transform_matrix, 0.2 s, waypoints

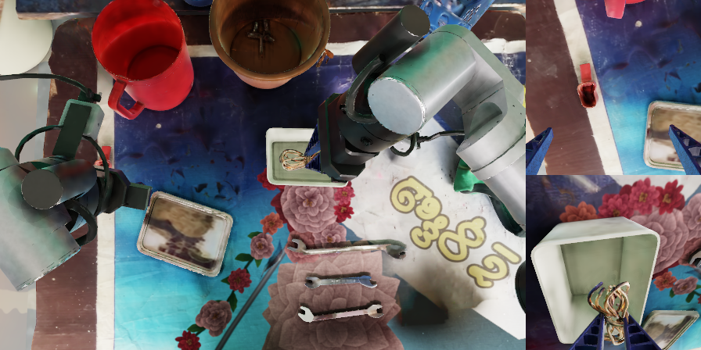R 396 -128 90, -15 26 -95, -98 5 17, 17. L 390 181 111, 26 -6 -96, -27 -96 -1, 103. Camera 302 -20 848, 10 -4 -99, -8 -100 4
right matrix: -0.091 -0.984 -0.151 0.396 -0.964 0.049 0.261 -0.128 -0.249 0.169 -0.953 0.090; gripper: 0.017
left matrix: 0.927 -0.270 0.259 0.390 -0.264 -0.963 -0.059 0.181 0.265 -0.014 -0.964 0.111; gripper: 0.103

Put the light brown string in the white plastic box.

right matrix: -0.099 -0.984 -0.150 0.394 -0.967 0.059 0.249 -0.129 -0.236 0.170 -0.957 0.032; gripper: 0.000
left matrix: 0.928 -0.269 0.259 0.389 -0.263 -0.963 -0.059 0.181 0.265 -0.014 -0.964 0.111
